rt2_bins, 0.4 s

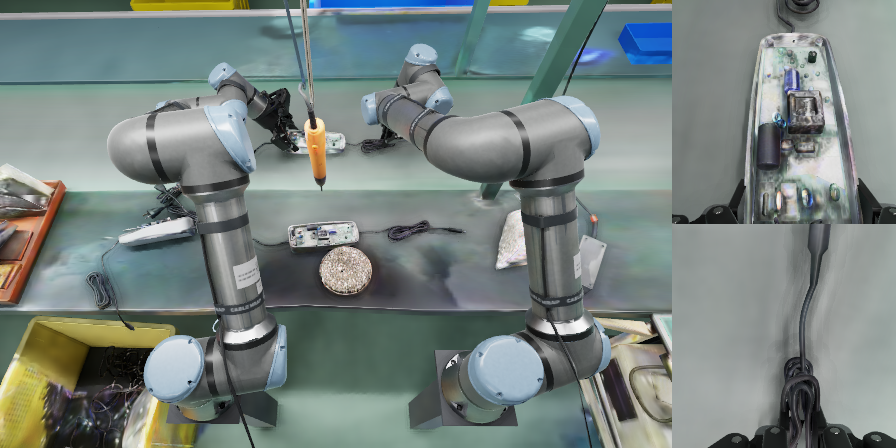R 728 -140 17, -6 24 -97, -98 -21 1, 18. L 729 140 22, 0 -57 -82, -100 1 0, 71. Camera -139 -12 983, 50 2 -86, 1 -100 -2

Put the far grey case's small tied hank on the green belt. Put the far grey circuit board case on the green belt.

0 128 128 126 128 127 128 133 128 128 126 128 128 128 0
